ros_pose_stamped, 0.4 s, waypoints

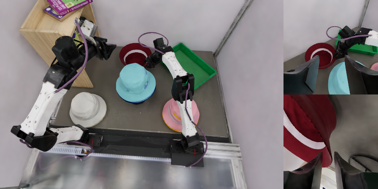R 519 -32 114, 37 39 -84, -60 -59 -54, 21. L 332 127 479, 83 -56 -1, -56 -83 0, 49. Camera -164 -47 958, 47 3 -88, 7 -100 0
right_pose: {position: {x: 0.5195, y: -0.0319, z: 0.1137}, orientation: {x: -0.887, y: 0.367, z: -0.101, w: 0.260}}
right_gripper: {position: 0.0214}
left_pose: {position: {x: 0.3318, y: 0.1271, z: 0.4789}, orientation: {x: 0.678, y: -0.210, z: 0.673, w: 0.208}}
left_gripper: {position: 0.0487}

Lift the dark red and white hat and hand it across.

right_pose: {position: {x: 0.5244, y: -0.0302, z: 0.1121}, orientation: {x: -0.885, y: 0.366, z: -0.107, w: 0.267}}
right_gripper: {position: 0.0161}
left_gripper: {position: 0.0498}
